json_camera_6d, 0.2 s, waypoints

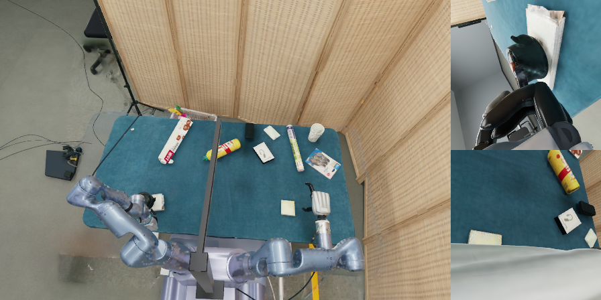R 376 219 1276, -60 -9 79, 10 -99 -4, 104, tips -30 70 130, -37 163 128, -35 80 77, -48 80 63, -63 76 56. L -399 310 1321, -57 -42 71, -3 87 49, 43, tips 14 95 112, 33 132 133, 34 76 83, 44 79 65, 61 78 58. Camera 1398, 2 -51 -86
{"right": {"position": [0.376, 0.219, 1.276], "rotation": [-0.791, -0.059, -0.609, 0.102, -0.994, -0.036], "gripper": 0.104, "thumb": [-0.030, 0.070, 0.130], "index": [-0.037, 0.163, 0.128], "middle": [-0.035, 0.080, 0.077], "ring": [-0.048, 0.080, 0.063], "little": [-0.063, 0.076, 0.056]}, "left": {"position": [-0.399, 0.310, 1.321], "rotation": [0.821, -0.255, 0.511, -0.033, 0.871, 0.489], "gripper": 0.043, "thumb": [0.014, 0.095, 0.112], "index": [0.033, 0.132, 0.133], "middle": [0.034, 0.076, 0.083], "ring": [0.044, 0.079, 0.065], "little": [0.061, 0.078, 0.058]}}

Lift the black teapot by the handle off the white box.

{"right": {"position": [0.376, 0.219, 1.276], "rotation": [-0.791, -0.059, -0.609, 0.102, -0.994, -0.036], "gripper": 0.104, "thumb": [-0.030, 0.070, 0.130], "index": [-0.037, 0.163, 0.128], "middle": [-0.035, 0.080, 0.077], "ring": [-0.048, 0.080, 0.063], "little": [-0.063, 0.076, 0.056]}, "left": {"position": [-0.398, 0.307, 1.327], "rotation": [0.820, -0.258, 0.511, -0.029, 0.872, 0.488], "gripper": 0.042, "thumb": [0.014, 0.095, 0.112], "index": [0.033, 0.132, 0.133], "middle": [0.034, 0.076, 0.083], "ring": [0.044, 0.079, 0.065], "little": [0.061, 0.078, 0.058]}}
